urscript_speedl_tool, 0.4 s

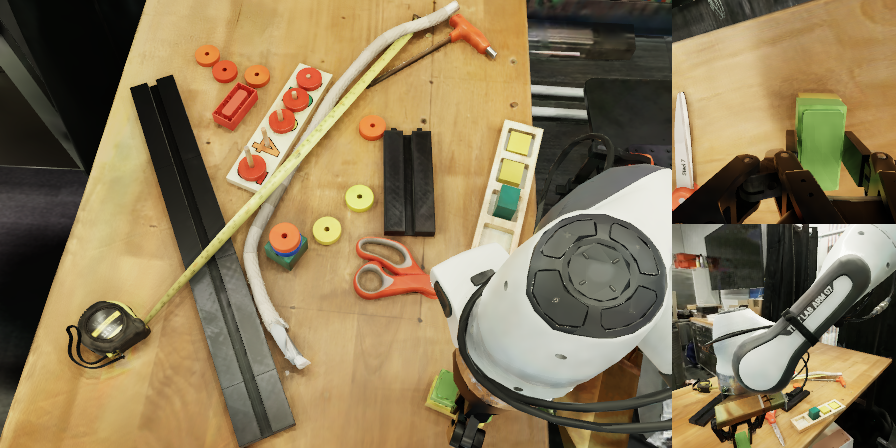R 130 638 116, 0 100 0, -39 0 -92, 32. Camera 685, -1 90 44, 100 1 0

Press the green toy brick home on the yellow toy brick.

speedl(in_tool([0.002, 0.000, 0.005, 0.00, 0.00, 0.00]), a=5)
rq_move(254)
